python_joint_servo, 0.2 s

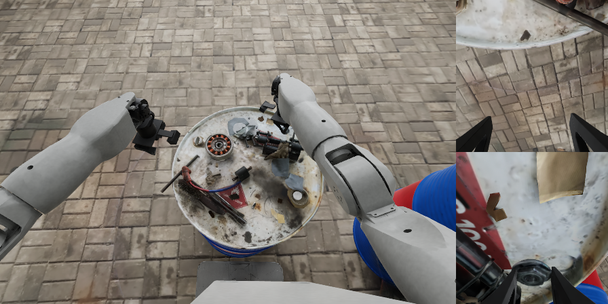R joints -43 -2 27 32 74 -49 82, 679 -167 41, -18 -21 -96, 82 -57 -3, 31. L joints 30 51 -49 -88 -31 14 78, 550 329 126, 0 0 -100, -97 23 0, 69. Torso joints -37. Base. Head 0 64. Camera 162 59 837, 45 1 -89, 1 -100 -1
right.servo_j([-0.748, -0.039, 0.470, 0.554, 1.288, -0.849, 1.438])
right.gripper.move(0.031)
left.servo_j([0.529, 0.886, -0.857, -1.530, -0.542, 0.238, 1.364])
left.gripper.move(0.069)
torso.move(-0.037)
base.move(0.000, 0.000, 0.000)
head.move(0.000, 1.109)

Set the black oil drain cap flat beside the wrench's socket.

right.servo_j([-0.749, -0.038, 0.470, 0.557, 1.288, -0.850, 1.439])
right.gripper.move(0.000)
left.gripper.move(0.071)
